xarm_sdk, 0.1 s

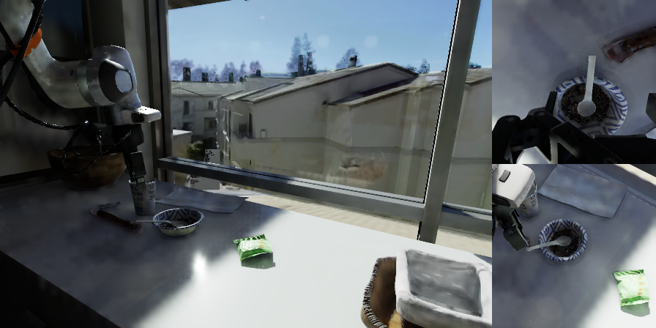R 502 154 150, 10 -6 -99, 47 88 0, 87. Camera 13 -473 395, 83 50 -23, 52 -86 2
arm.set_servo_cartesian([502.3, 153.8, 150.3, -179.8, 6.6, 152.1])
arm.set_gripper_position(845)

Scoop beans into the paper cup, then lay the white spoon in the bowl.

finish()
